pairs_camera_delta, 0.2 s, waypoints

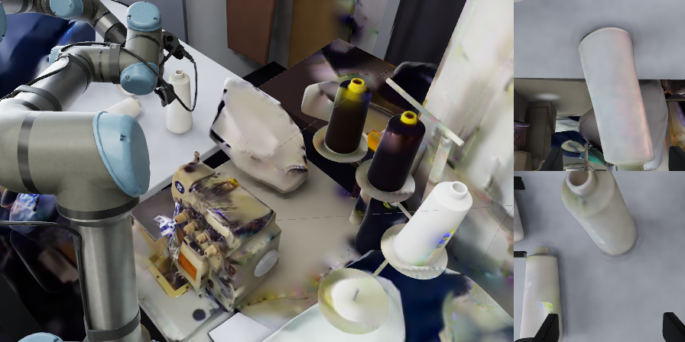R -289 -213 1234, -13 39 91, 76 63 -16, 87. L -322 -304 1369, 69 72 7, 58 -61 55, 87. Camera 1014, 5 -67 -74

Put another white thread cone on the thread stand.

R: position x=-57 y=-9 z=+41 rotation rx=-2.1 ry=-0.9 rz=-0.1 grip=+1 | L: position x=-67 y=-39 z=+1 rotation rx=+10.6 ry=+3.4 rz=+6.7 grip=+1
